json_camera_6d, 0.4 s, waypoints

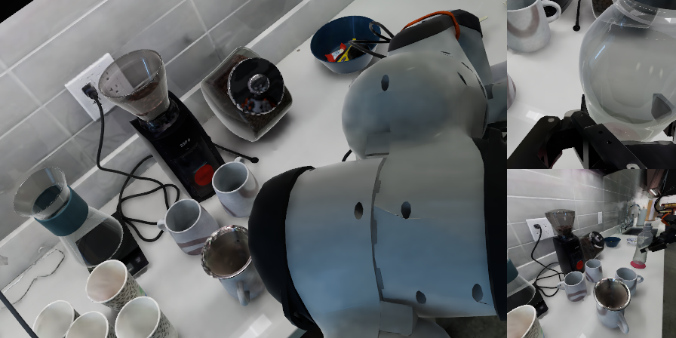R 219 -70 939, -51 14 85, 47 -78 41, 61. Camera 846, -31 -59 -75
{"arm": {"position": [0.219, -0.070, 0.939], "rotation": [-0.719, -0.613, -0.328, 0.473, -0.777, 0.414], "gripper": 0.061}}

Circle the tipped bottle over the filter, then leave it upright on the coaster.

{"arm": {"position": [0.221, -0.071, 0.944], "rotation": [-0.721, -0.612, -0.326, 0.473, -0.778, 0.414], "gripper": 0.022}}
